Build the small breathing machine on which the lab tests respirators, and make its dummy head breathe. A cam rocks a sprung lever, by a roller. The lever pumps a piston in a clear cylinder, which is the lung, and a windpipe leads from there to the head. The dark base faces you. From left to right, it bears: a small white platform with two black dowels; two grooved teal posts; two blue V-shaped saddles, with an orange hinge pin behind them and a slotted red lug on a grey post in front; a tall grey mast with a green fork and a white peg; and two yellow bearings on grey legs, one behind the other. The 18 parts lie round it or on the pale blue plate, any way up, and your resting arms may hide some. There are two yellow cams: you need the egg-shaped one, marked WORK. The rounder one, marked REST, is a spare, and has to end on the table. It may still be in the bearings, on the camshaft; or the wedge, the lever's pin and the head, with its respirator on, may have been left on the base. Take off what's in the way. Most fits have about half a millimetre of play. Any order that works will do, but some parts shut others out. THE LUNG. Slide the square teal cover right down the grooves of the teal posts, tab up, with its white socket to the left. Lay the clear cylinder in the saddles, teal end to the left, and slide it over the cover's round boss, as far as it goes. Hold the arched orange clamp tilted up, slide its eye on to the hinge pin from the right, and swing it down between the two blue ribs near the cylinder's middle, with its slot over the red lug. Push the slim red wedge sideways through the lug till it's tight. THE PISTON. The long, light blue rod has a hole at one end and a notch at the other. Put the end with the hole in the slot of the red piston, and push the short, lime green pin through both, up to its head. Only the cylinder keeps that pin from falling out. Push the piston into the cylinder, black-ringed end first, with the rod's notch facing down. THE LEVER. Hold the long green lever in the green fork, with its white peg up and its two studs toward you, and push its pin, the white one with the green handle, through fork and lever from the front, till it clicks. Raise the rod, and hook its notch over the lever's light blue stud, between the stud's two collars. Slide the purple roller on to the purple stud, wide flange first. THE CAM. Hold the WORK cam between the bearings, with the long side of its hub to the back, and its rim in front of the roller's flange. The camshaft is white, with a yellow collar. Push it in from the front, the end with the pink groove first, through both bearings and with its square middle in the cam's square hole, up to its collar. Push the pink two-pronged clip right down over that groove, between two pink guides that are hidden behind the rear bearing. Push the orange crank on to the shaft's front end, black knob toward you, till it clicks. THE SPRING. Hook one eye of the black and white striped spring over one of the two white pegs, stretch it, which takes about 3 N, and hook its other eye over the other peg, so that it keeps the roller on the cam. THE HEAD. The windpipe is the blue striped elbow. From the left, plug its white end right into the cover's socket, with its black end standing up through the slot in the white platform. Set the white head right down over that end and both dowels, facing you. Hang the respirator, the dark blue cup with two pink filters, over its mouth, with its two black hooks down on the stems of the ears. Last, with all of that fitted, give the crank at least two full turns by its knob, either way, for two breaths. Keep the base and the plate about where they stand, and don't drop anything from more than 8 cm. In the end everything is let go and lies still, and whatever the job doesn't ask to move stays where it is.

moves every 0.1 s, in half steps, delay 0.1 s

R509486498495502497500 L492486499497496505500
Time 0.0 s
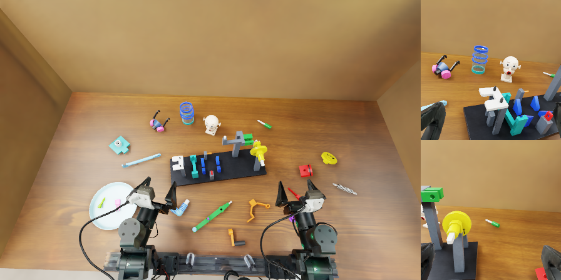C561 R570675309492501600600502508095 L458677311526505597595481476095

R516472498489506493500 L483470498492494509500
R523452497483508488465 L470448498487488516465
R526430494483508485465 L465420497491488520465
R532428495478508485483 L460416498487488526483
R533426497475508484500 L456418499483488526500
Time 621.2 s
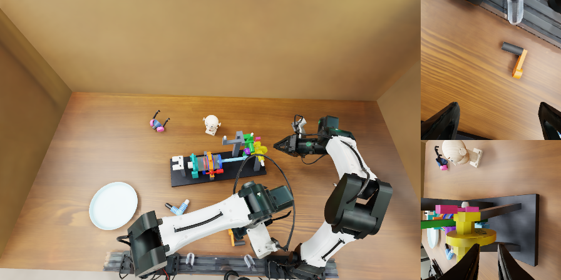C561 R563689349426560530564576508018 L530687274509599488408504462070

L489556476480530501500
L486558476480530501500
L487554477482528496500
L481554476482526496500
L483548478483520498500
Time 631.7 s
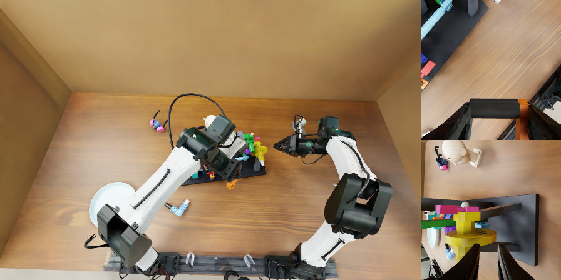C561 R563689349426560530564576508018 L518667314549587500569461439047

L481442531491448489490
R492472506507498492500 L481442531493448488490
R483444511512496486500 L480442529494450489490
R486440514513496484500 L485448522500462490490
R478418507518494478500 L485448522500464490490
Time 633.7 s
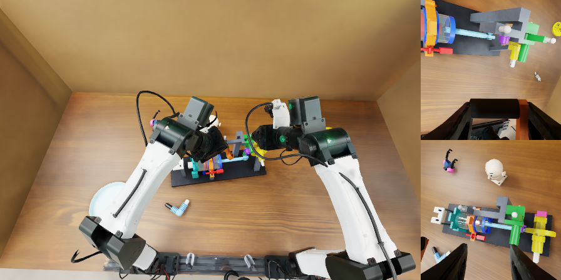C561 R535644335457574551590532529039 L507654328551583524577444530047

R482460484528528488500 L472444520500462484490
R484468482525522490500 L475446517502468486490
R488460482529526495500 L472442520502464483490
R485456484534528498500 L471440521501460482490
R474454483539528505500 L466436522498456478490
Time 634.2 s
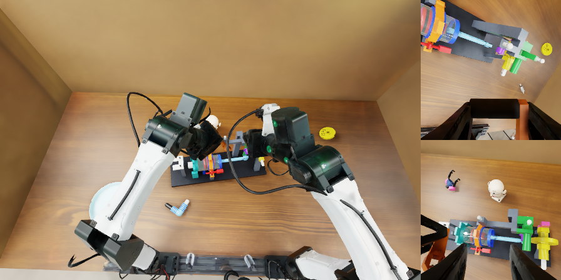C561 R526635331464563569593524527039 L504650331551581530563441550047

R478456482540532509500 L466432522499454476490
R486464483537534511500 L473464521489456480490
R489470483535534515500 L481496521483460485490
R492478483533534520500 L481496518486466486490
R492484481533534522500 L478490517490470487490
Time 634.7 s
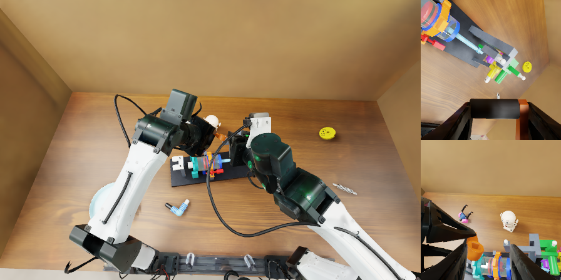C561 R515627327466536587593529524039 L500647335552578536542440569047

R495496478530534525500 L482492512494480492490
R499504476526534526500 L489492506496488495490
R503516472522532528500 L492492503500494497490
R505524471522532531500 L494492502
R504546473517528528500 L494492502
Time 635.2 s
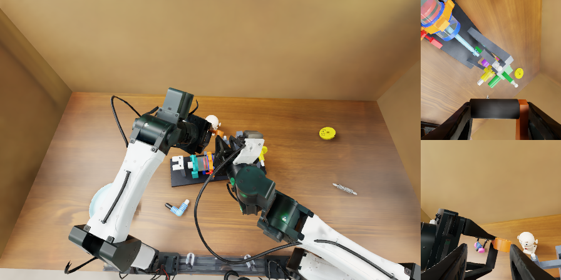C561 R508626322471512595588544521039 L498647336551578537534442574047

R503560478509526521500 L494492502
R502562483504522515500 L494492502
R503548490501518507500 L496494501
R510542487503516513500 L497494500
R515534483507512522500 L499494498
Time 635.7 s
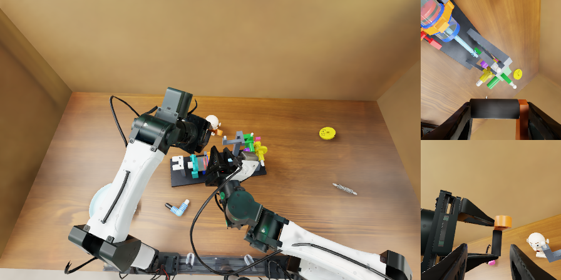C561 R506634319479500598581556517039 L498646337551577538533442574047

R515534483505510516500 L498494497
R510530500500508503500 L499496498
R505520509499508498500
R504512515499506498500
R505510519499506498500
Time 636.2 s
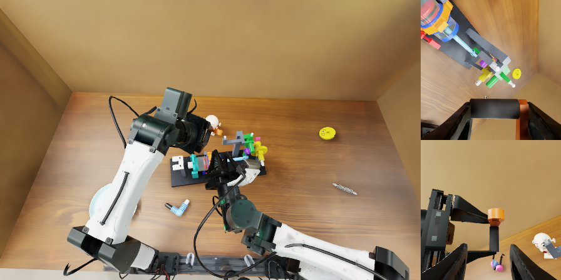C561 R506637318482494598576563518039 L497646336551577538533441574047

R506506521
R505502522
R502496519
R500492513
R499488508
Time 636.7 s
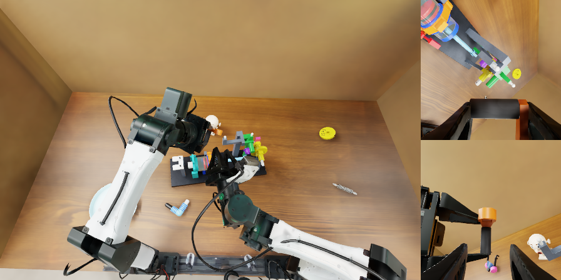C561 R507639321484496599578561515039 L497646336551577538533441574047

R499488506
R501486504502502506500
R501486504502502506500
R502486506502502506500
R504488505
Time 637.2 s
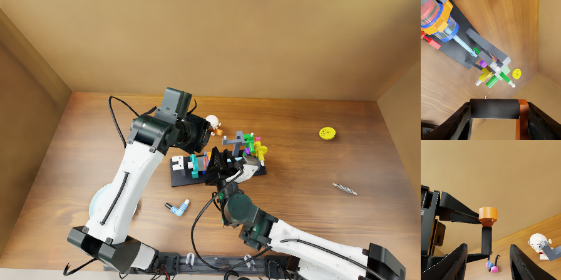C561 R506639321484496599577562515039 L497646336551577538533441574047

R502492503
R500496500
hold
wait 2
R497496512502498499500
R494492525504496499500
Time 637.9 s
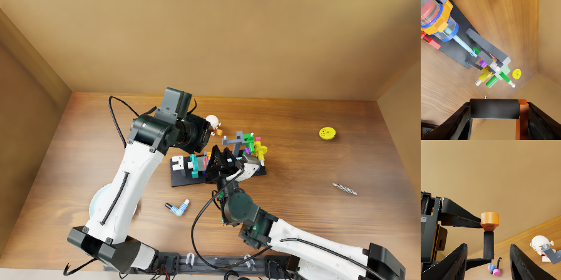C561 R507638322485494599576563515039 L497646336551577538533441574047

R492492532504494499500
R488496530505492496500
R487498526503492498500
R487498523503492498500
R489498522502494499500
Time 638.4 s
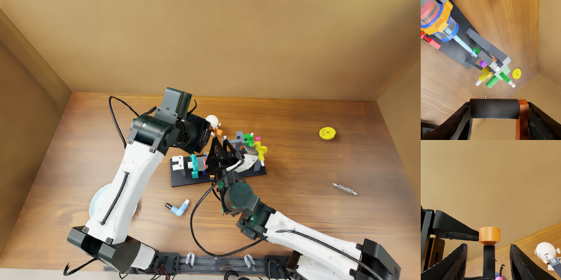C561 R506637329484492598575564518039 L497646336551577538533441574047

R489500519
R490500513
R492500512
R493500513
R494500512
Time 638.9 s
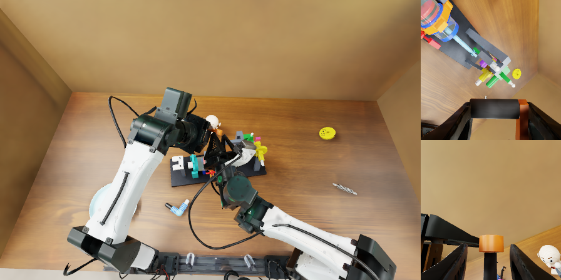C561 R505636332483492598575563519039 L497646336551577538533441574047

R496502511
R499502511499500498500
R499502508499500498491
R497504505499500498491
R497506502498498497495
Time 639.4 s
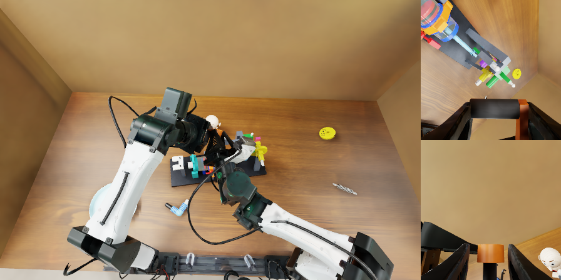C561 R505636334483491598575564518034 L497646336551577538533441574047

R498506501
R498504501
hold
hold
hold
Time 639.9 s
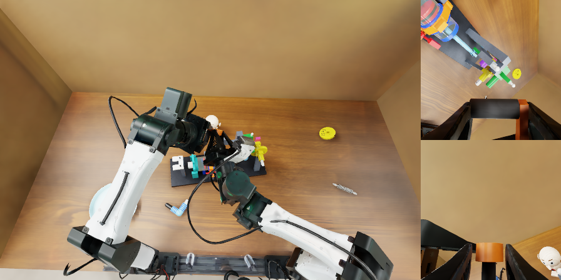C561 R505637334482493598575563518031 L497646336551577538533441574047

hold
hold
hold
R502498499501502502479
R502498499501502502479
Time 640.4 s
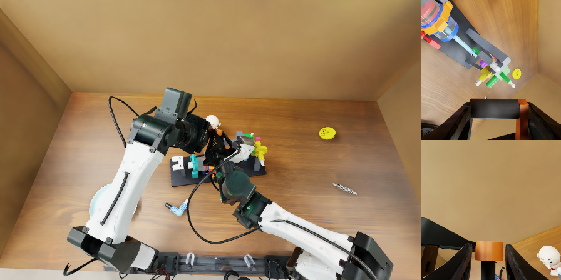C561 R505637334482493598576563518022 L497646336551577539533441574047

R500498497501500502489
R500498497501500502489
R500498497501500502489
hold
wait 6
L500502500498500501517
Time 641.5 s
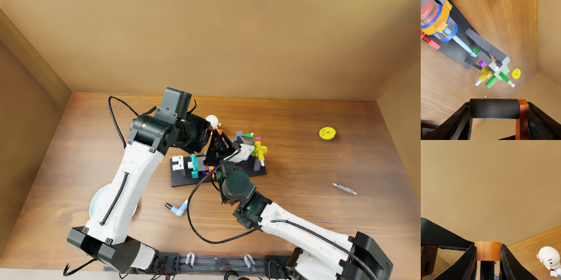C561 R505637334482493598576562518021 L497645336551577539533441573047

L500502500498500501517
L500502500498500501511
R500508500
R500508500
R500508500
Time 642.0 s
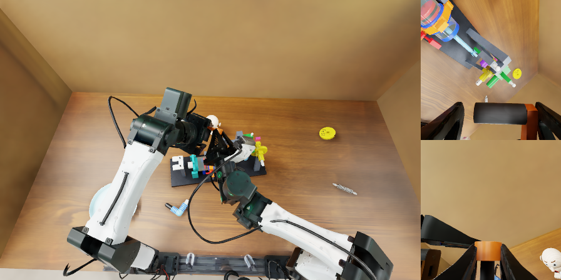C561 R505636334482491598574564519021 L497646336551577538533441574062

R500506500 L496486498503500500500
L491472492504502499500
L484464490506502498500
L481460489506502498500
L479462486504500499500
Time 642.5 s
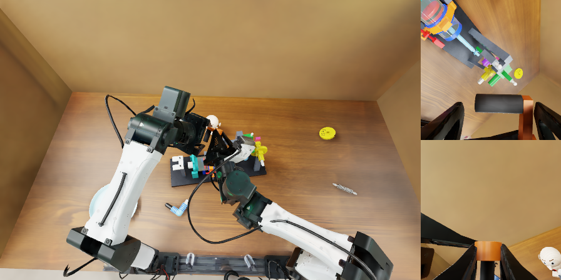C561 R505637334482492598575563519021 L495644335550578537534443575062

L480462485503500498500
R513518494497500490490 L487472490
R527532486494500479490 L493478495
R539548479489502470490 L499484496
R547552478485504466490 L499484496
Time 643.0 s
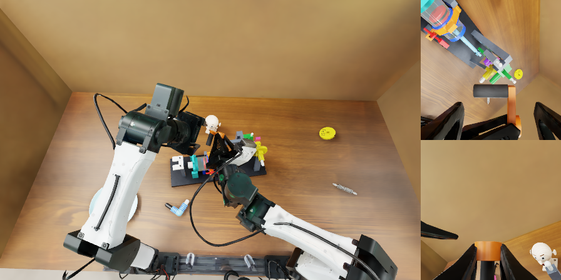C561 R507641332482497598579559516021 L493641333549579538534443575062

R549560479483504462490 L499486496
R550562476485504461490 L502486496
R535542483492502473490 L502488496
R533544484490500472490 L515506490503512500500
R540556483485500466490 L527528486502520503500
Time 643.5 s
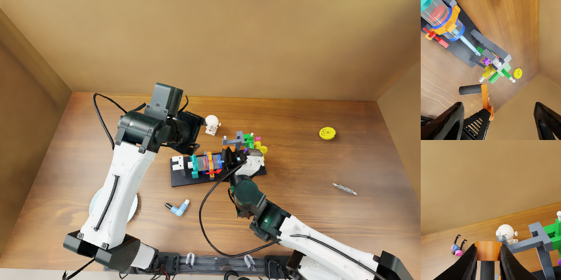C561 R517653327484513598591539510021 L493640333550578537535442574062

R531546488489500473490 L524530489502518503500
R533544490489500473490 L526542484505524506500
R538554487485498468490 L533544484512532508500
R534546491489498473490 L528536480509528508500
R533546494489498473490 L529540479512532508500
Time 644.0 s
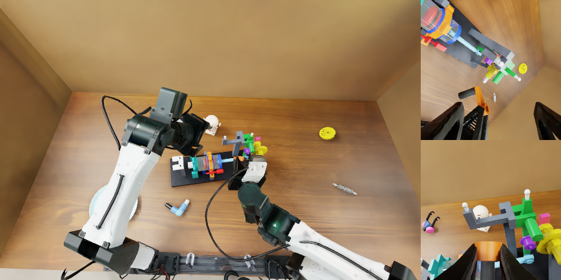C561 R526664323489526596598520506021 L497645333552577536545439565062

R538556493482496468490 L532544480517536509500
R531548494486498473490 L528540478512530508500
R532546495484496474490 L529542475513532510500
R539556495481494469490 L530544476519536508500
R533548497483496475490 L524538476513530507500
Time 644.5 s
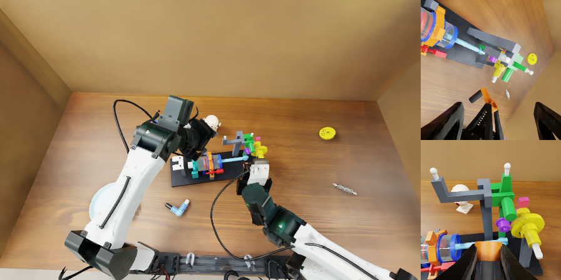C561 R533672322494537593600504505021 L500650333555576535557435551062

R532548498481494476490 L524540473515532509468
R539554497476494473490 L530542474521536507468
R532546498483494478490 L526536474515530506484
R529550498478492479490 L523540471515532509500
R535560495473492476490 L526538474521534507500
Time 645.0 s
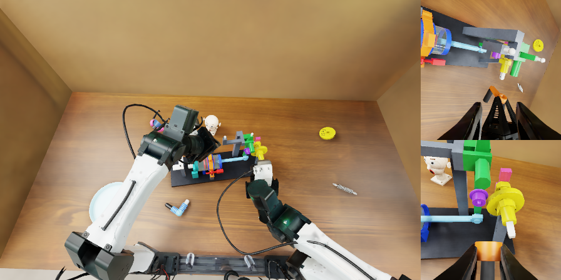C561 R542682321501551586599488506021 L504656332559573534567432530031

R532554498475494479490 L524536473518530506500
R531560494473492478490 L525540470518534506500
R537572489467490478490 L528542470522536508500
R528558490474492483490 L522536473515530506500
R512528503481492489490 L523538471518532506500
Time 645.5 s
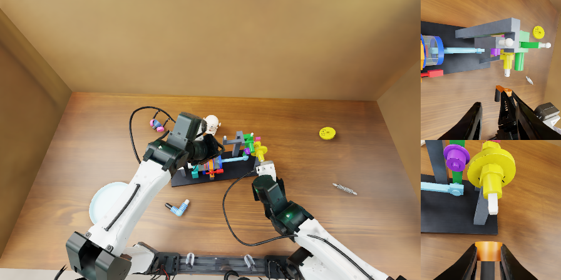C561 R551693319508565575596476510021 L508662330563570533573432507031

R502502516489492493490 L524538473524536504500
R499492534495496497490 L528546468528540506500
R492480547 L530548466529542508500
R490482539 L530544466530544509500
R488484527 L528542468532544508500
